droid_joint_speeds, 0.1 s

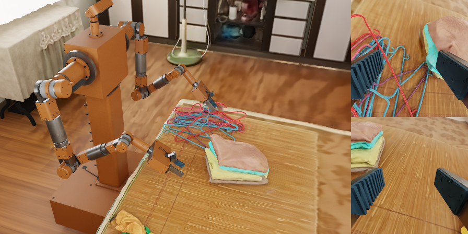R joints 102 -85 -93 -110 11 66 -14, 513 -240 216, 82 16 -56, 28 -95 14, 64. L joints -92 -99 109 -127 16 87 -24, 518 312 218, 70 -7 -71, 14 -96 23, 65. Camera 915 -1411 1350, -28 78 -56, 94 34 0

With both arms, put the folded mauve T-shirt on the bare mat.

[0.71, -0.39, -0.09, 0.71, -0.10, 0.36, 0.01, 0.39, -0.63, -0.26, -0.17, 0.50, -0.22, 0.63, -0.24, 0.39]
